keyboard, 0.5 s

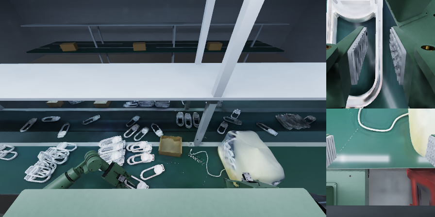R 370 686 170, 0 91 42, 100 0 0, 85. L -212 859 177, 46 86 -20, -40 0 -92, 24. Base. Camera 888, 0 68 73, 100 1 0

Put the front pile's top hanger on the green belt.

L> d1 r10 s1 z6
